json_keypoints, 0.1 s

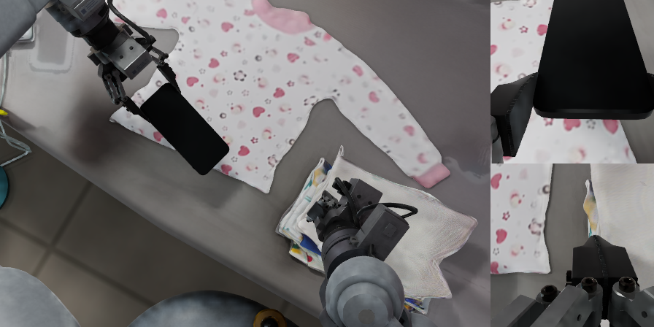R 368 32 109, 47 31 -82, 1 -94 -35, 0. L 370 339 129, -20 -71 -68, -96 27 1, 70. Camera 152 65 1149, 19 10 -98, 47 -88 0
{"right": {"points": [310.9, -5.2, 207.7, 367.5, 41.7, 112.4, 367.7, 23.0, 105.3]}, "left": {"points": [394.4, 424.0, 210.4, 326.5, 351.1, 129.6, 413.4, 326.7, 129.1]}}

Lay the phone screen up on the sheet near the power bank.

{"right": {"points": [309.5, -3.3, 203.4, 366.3, 42.9, 107.8, 366.3, 24.2, 100.9]}, "left": {"points": [379.5, 469.3, 232.2, 320.4, 408.8, 139.3, 390.6, 385.0, 139.8]}}
